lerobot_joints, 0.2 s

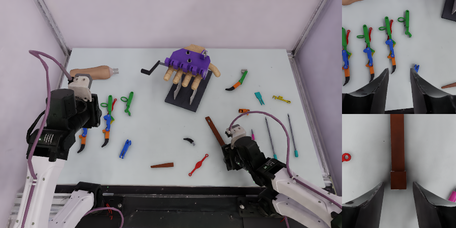R joints 36 48 12 -12 9 10, 187 -197 18, 63 26 -73, 39 -92 0, 44. L joints -6 47 62 -49 0 0, 241 284 268, 83 -9 -55, -10 -100 1, 32. Camera -174 18 958, 51 2 -86, 2 -100 -1
{"right_j1.pos": 35.6, "right_j2.pos": 48.1, "right_j3.pos": 12.4, "right_j4.pos": -12.0, "right_j5.pos": 8.6, "right_j6.pos": 9.6, "right_grip.pos": 52, "left_j1.pos": -5.5, "left_j2.pos": 46.9, "left_j3.pos": 61.8, "left_j4.pos": -48.9, "left_j5.pos": -0.3, "left_j6.pos": -0.5, "left_grip.pos": 37}

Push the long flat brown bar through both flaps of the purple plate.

{"right_j1.pos": 34.6, "right_j2.pos": 50.2, "right_j3.pos": 11.2, "right_j4.pos": -7.4, "right_j5.pos": 7.4, "right_j6.pos": 8.7, "right_grip.pos": 51, "left_j1.pos": -5.5, "left_j2.pos": 46.9, "left_j3.pos": 61.8, "left_j4.pos": -48.9, "left_j5.pos": -0.3, "left_j6.pos": -0.5, "left_grip.pos": 37}
